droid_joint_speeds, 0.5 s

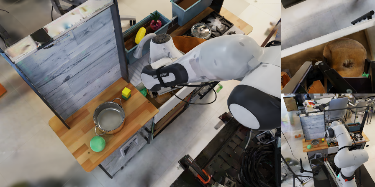R joints 2 76 -8 -72 14 136 6, 634 -36 -31, -19 6 -98, 32 95 0, 64. Camera 345 360 944, 34 -30 -89, -67 -74 0

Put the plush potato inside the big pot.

[0.24, -0.57, -0.04, -0.58, 0.00, 0.09, 0.15, 0.74]
